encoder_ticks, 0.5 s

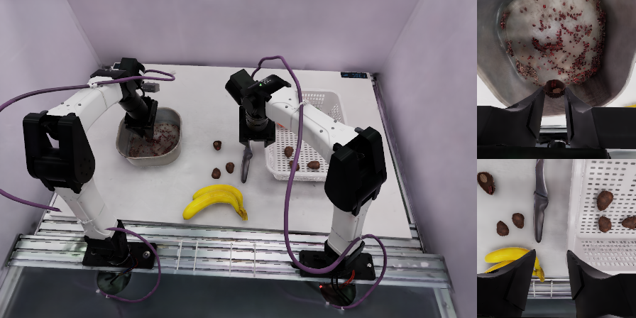R joints 40 106 97 -65 14 36, 307 -72 148, 36 -2 -93, 3 -100 3, 46. L joints -4 104 84 -55 0 0, 362 282 98, 25 -2 -97, -7 -100 0, 30. Camera -164 -49 821, 52 3 -85, 5 -100 -1
2504,3251,3152,1304,2204,2462,46,2007,3230,3002,1420,2049,2052,30

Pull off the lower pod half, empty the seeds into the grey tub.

2379,3136,3027,1352,2123,2264,46,1904,3163,2974,1535,2009,1964,27
